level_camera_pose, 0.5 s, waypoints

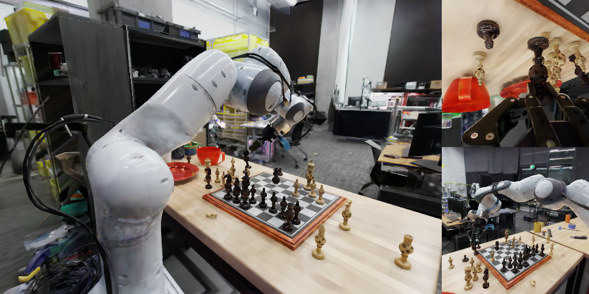R 118 268 948, -73 69 7, -22 -14 -97, 15. Camera 387, 0 24 97, 100 0 0
R530567487427569507478486403015

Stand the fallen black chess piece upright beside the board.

R529571488417554513483498401000
